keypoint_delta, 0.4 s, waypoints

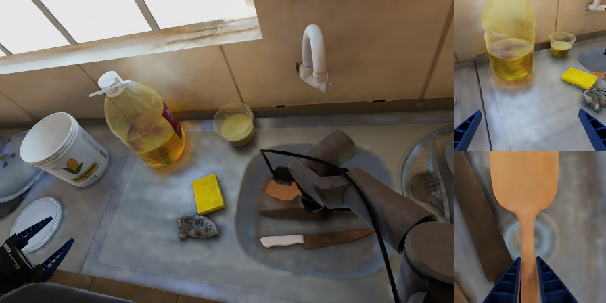R 12 784 338, -7 98 17, 36 -13 92, 16. L -586 523 214, 56 25 79, 82 -1 -58, 101. Camera 829, -25 80 55, 95 30 0

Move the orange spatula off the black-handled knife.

R502514519508498518490501490
